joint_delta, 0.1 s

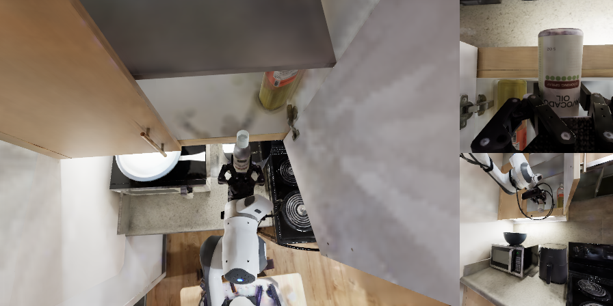R joints -8 -18 1 -113 -12 162 13, 654 -71 674, 90 -17 -41, 18 98 -3, 53. Camera 475 -10 1351, 29 -4 -96, -14 -99 0

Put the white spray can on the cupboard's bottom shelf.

R526575486593537596466461
